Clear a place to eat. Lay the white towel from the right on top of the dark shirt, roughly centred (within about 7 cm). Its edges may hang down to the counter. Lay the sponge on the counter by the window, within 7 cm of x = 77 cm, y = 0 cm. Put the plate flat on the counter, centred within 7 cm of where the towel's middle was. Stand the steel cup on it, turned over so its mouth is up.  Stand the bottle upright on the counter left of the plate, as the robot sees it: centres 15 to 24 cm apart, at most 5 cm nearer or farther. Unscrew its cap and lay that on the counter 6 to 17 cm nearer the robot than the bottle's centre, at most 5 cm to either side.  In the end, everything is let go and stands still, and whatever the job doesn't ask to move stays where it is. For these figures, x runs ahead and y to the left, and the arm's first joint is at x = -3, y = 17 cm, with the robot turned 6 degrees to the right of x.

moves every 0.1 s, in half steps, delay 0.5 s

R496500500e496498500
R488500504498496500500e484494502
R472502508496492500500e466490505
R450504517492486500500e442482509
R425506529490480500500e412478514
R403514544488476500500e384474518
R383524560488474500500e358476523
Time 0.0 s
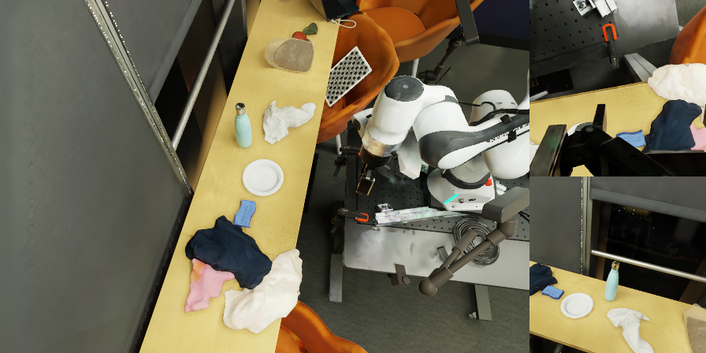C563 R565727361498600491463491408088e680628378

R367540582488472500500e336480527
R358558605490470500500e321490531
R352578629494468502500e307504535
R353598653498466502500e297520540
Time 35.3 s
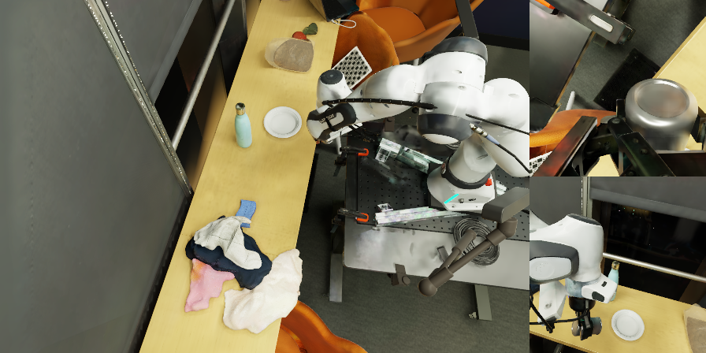C563 R554801441507600504408508461055e594652374

R456654515524510506490
R472630522518506504490
R482594526512502502490
R486568522506502502490
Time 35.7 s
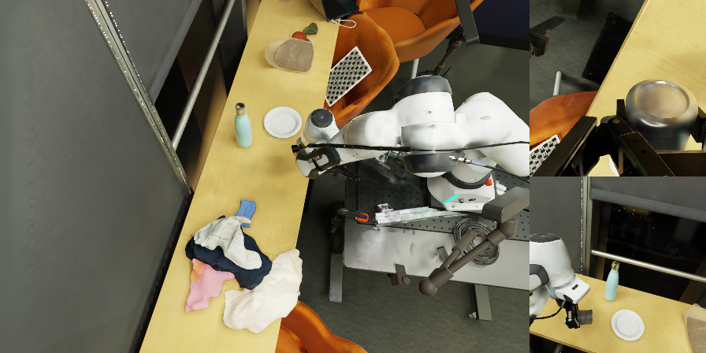C563 R536817434496597523402501478055e586669363

R490544516
R494530514
R498522512
R500520510
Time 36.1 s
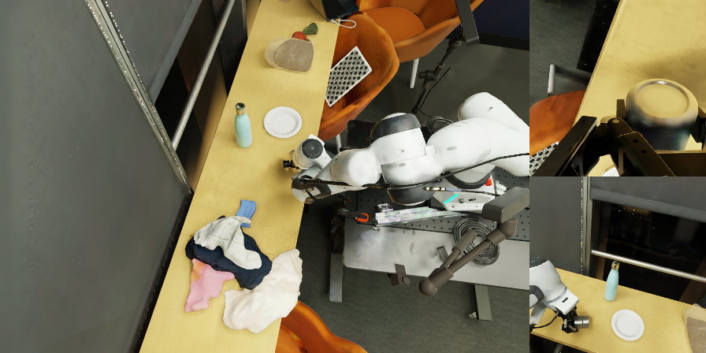C563 R530836432495594534401501484055e580690357

R502522508502500500517
R504522508502500500517
R504520508502498498517
R504516508502498498511
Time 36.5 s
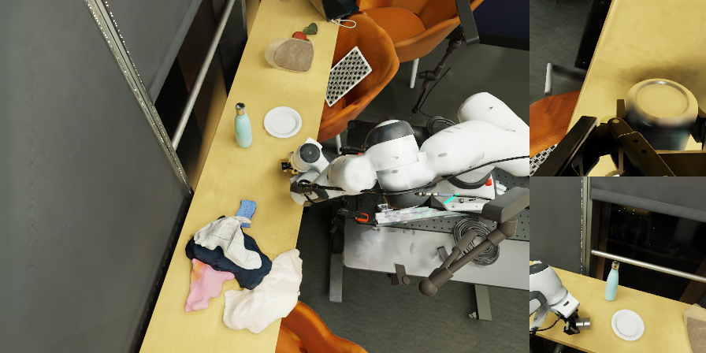C563 R529840433494593535401500484055e579696357

R502510506
R500502504
R498496502
R498494500
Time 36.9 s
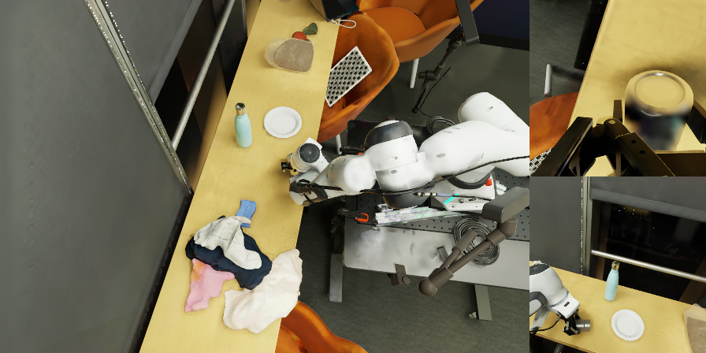C563 R529841434494593535401499486065e579697357

R498492500
R500494500
R502496498
R502496496
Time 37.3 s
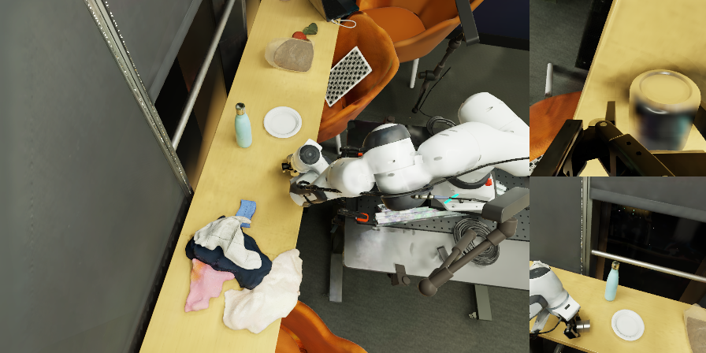C563 R529844434495593536401500485071e578699357

R504498496494500498500
R504498496486500496500
R504498498468500495500
R502498498448502493500
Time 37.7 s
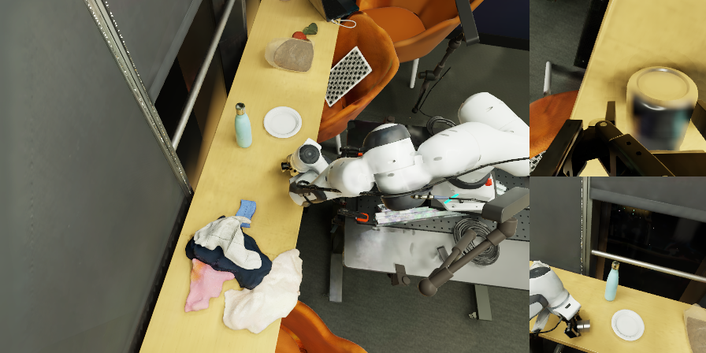C563 R529843435494593536401500485071e578699357

R496494500426502491500
R488488502412504492500
R482482502404502492500
R482482502402502490500
R486486498404500490500
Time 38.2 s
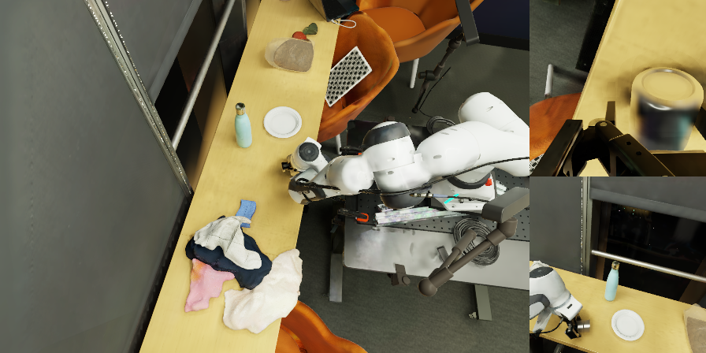C563 R530844435497595531401502483071e578698361

R490494498406500488500
R494506500416498485500
R498520504426498485500
R502532504446496485500
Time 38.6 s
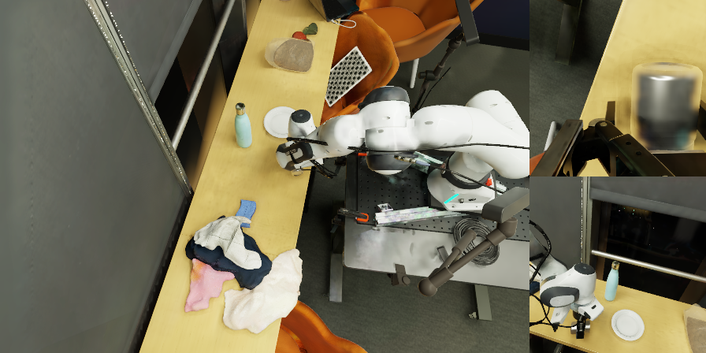C563 R530844436503600491401501485071e575692383

R506538500462496485500
R506536496480496484500
R504528494490498484500
R506520494498498484500
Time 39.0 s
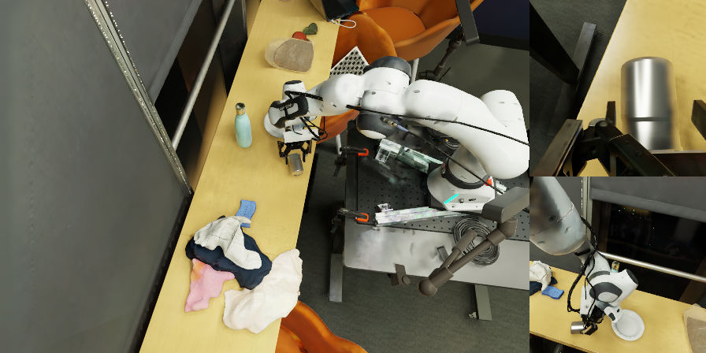C563 R528838436505584446401496486071e578695408

R508512496500498484500
R514510498500500486500
R516510500500500486500
R516510500500502488500
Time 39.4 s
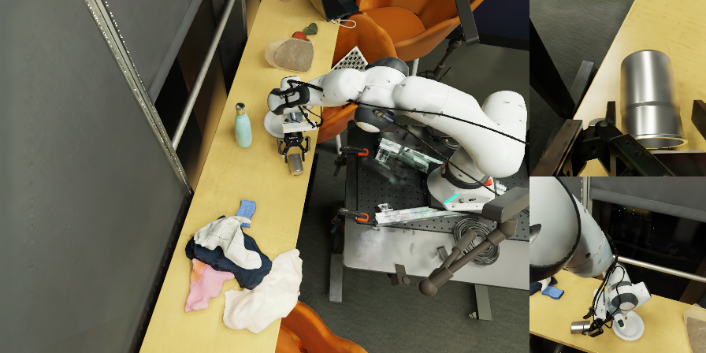C563 R528841437506571430401494485071e582709421

R510508500500502492500
R506504500
hold
hold
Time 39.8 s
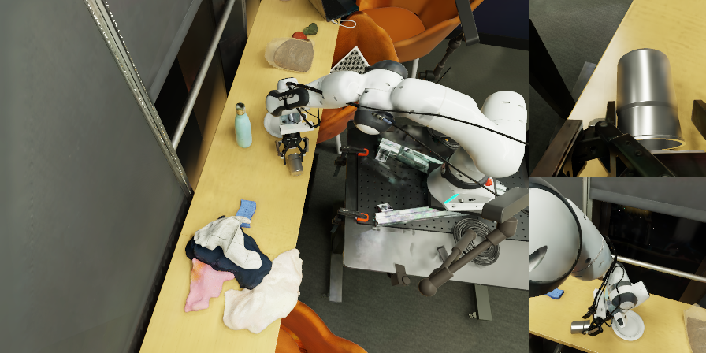C563 R527841437509570429401496484071e583712421

R498496500
hold
hold
hold
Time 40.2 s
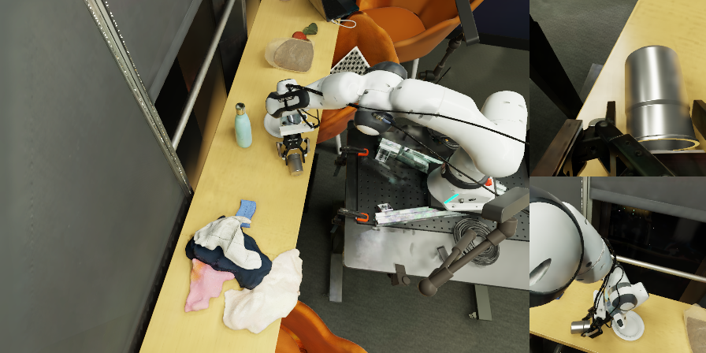C563 R529843437511570429401500484071e583714422

hold
R502498500500500500460
R502498500500500500460
R502498500500500500460
R502498500500500500460
R502498500500500500460
R502498500500500500460
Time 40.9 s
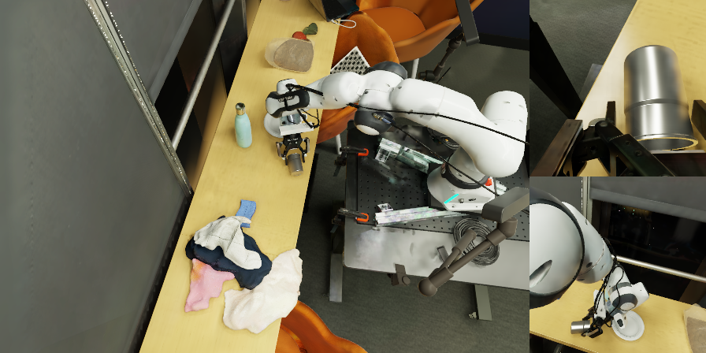C563 R529843437511570429401500484070e583714422

R502498500500500500460
hold
hold
hold
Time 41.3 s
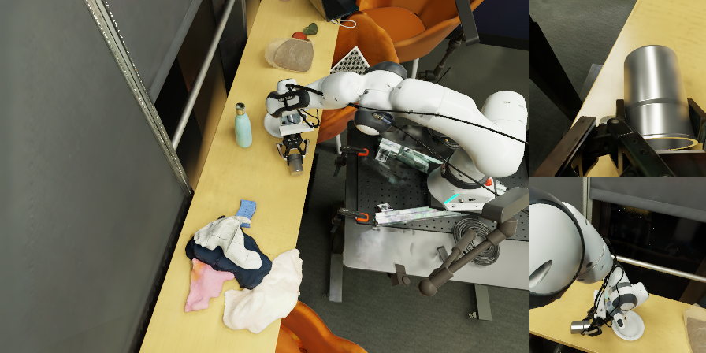C563 R529843437511570429401500484056e583714422

hold
R502484500
R502468500
R498440508508498500490
R494414516514496500490
R487418540538494499490
R481432562562492499490
R477454580582490497490
R478464586592490494490
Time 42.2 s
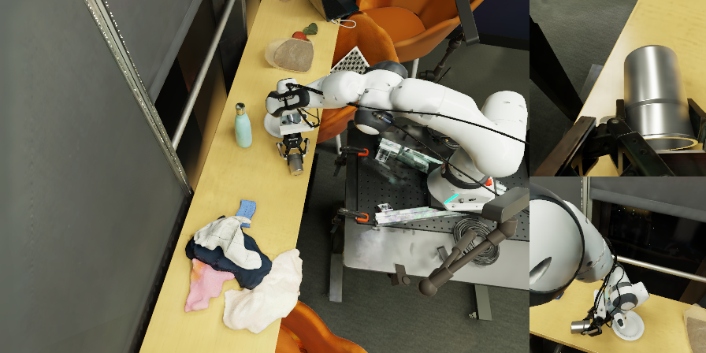C563 R529841437511570429401500485056e583712422

R480470590598492494490
R480472598600494496490
R480474608600494502490
R480474618600494506490
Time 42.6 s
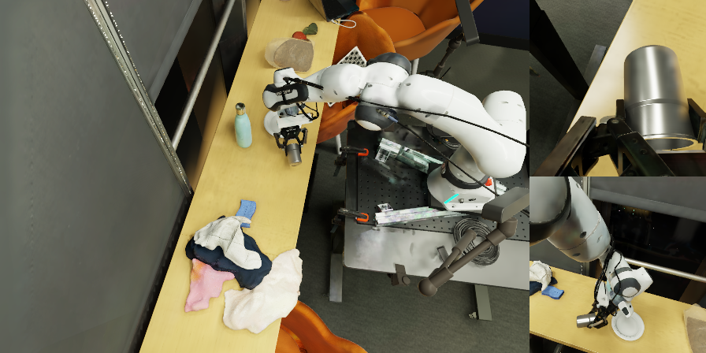C563 R526832445513581443402503482056e580701416

R480476628596488518490
R478480638596482524490
R483486644591472534490
R483486644587466542490
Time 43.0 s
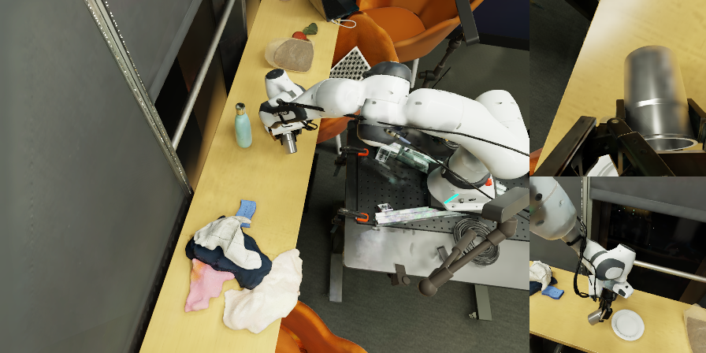C563 R522828458517597486403515482056e576692398

R484504626571464543490
R486522606559462539490
R485540572538472525490
R481546552524482518490
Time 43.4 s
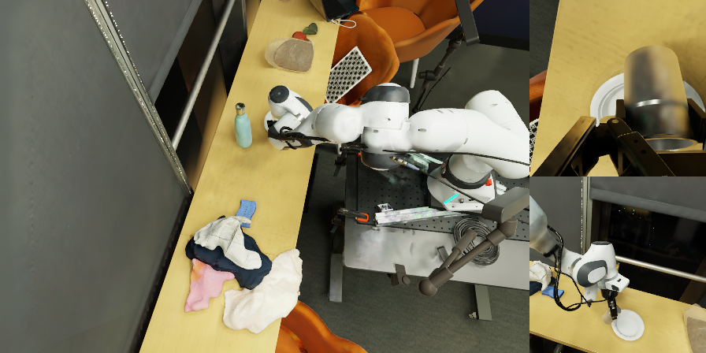C563 R519825475509595531402514484056e574695383

R471534535514488512490
R462524519510490510490
R462512511508492508490
R468500511508492506490
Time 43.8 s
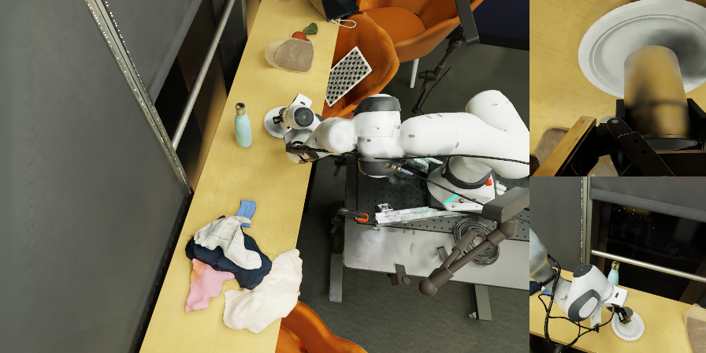C563 R520828490485578560404504471056e574705384

R474498510508494504490
R478498512508494504490
R480498512508496504532
R482498512508496504532
